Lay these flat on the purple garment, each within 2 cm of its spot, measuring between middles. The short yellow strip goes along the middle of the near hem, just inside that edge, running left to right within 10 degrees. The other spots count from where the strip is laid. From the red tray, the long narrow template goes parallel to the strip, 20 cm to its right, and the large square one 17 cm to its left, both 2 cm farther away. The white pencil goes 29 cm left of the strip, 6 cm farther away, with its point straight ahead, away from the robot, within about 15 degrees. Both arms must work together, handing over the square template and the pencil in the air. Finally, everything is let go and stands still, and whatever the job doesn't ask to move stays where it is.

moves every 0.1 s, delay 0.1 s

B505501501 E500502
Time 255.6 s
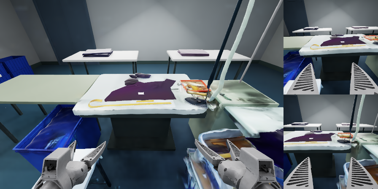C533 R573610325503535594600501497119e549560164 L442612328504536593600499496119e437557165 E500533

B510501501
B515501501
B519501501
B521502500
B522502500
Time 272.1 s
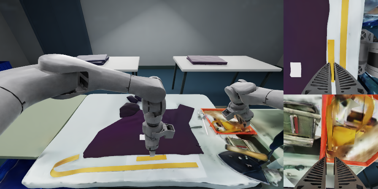C534 R664647380555583508487499599024e614557290 L510655336502600499509499400010e448522322 E500533

L501518501e516495499
L504510505
L503507502
L501505500e511494499
L501505499e512491498
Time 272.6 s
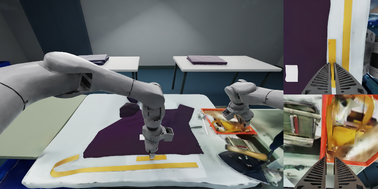C534 R664647380555583508487499599024e614557290 L509662336502600498509498400010e451522322 E500533

L504500503
L503501503
L501501501
Le506497499
Le506497499
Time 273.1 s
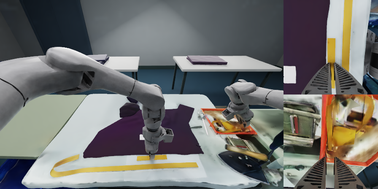C534 R664647380555583508487499599024e614557290 L510663336502600498509498400010e454519322 E500533

hold
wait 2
L501501499
L501501498
L501500497
L500500496e507494498
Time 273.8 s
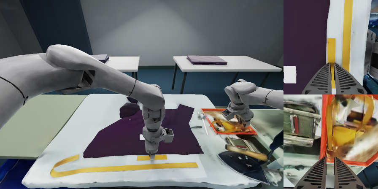C533 R664647380555583508487499599024e614557290 L510663336502600499509499400010e455518321 E500533

L500501494e508493498
L501500493
L500500493
L500501495
L500499496
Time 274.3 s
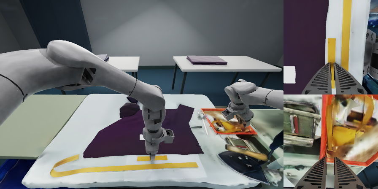C533 R664647380555583508487499599024e614557290 L510663335502600500509500400010e456516321 E500533

L500496496
L500493496499501501524
L499491498499501501524
L498492499499500501514
L498493500
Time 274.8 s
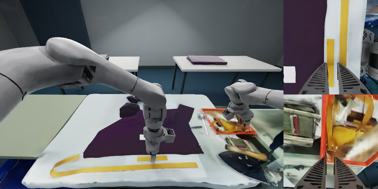C533 R664647380555583508487499599024e614557290 L511660335502600499508498400032e457515320 E500533

L498496499
L497498499e502494499
L497499498e502495499
hold
L501499498
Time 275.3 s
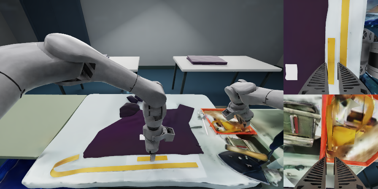C533 R664647380555583508487499599024e614557290 L510659335501600499509498400033e457513320 E500533

L501500498
L501500498
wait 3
L502503501500502500500
L504507502501503499500
L503509504
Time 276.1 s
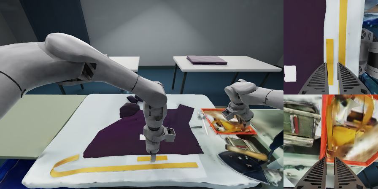C533 R664647380555583508487499599024e614557290 L511659334502600498507498400033e458513320 E500533

L500510501
L499508501
L499506502
L500505503
L499504503
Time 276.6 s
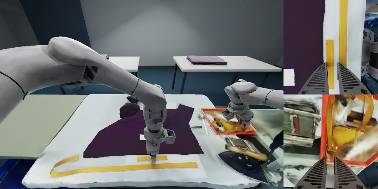C533 R664647380555583508487499599024e614557290 L511662334502600499506498400033e458515320 E500533

L499503503
L499502502
L499502502
L499502502
L499502502
L500501502
L500501502
L499501502
L499501502
L499501502
L500501502
L500501502
L499501502
L499501502500500501485
L499501502500500501485
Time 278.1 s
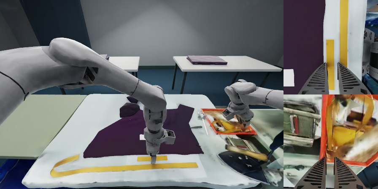C533 R664647380555583508487499599024e614557290 L511663335502600499506499400029e459515320 E500533

L499501500500500500493
hold
hold
hold
hold
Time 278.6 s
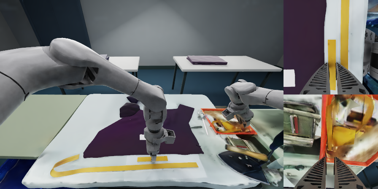C533 R664647380555583508487499599024e614557290 L511663335502600499506499400022e458515320 E500533

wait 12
L499496500
L499490500
L493485505
L486483510500501501500
L480489516
L478494518500502501500
L480498518
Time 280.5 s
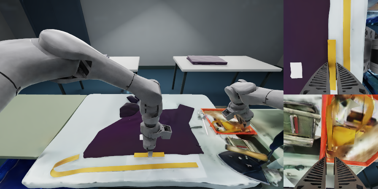C533 R664647380555583508487499599024e614557290 L506658339501600499505499400022e455511320 E500533

L482499518500502499500
L489504511
L497507504
L501507500
L501507501
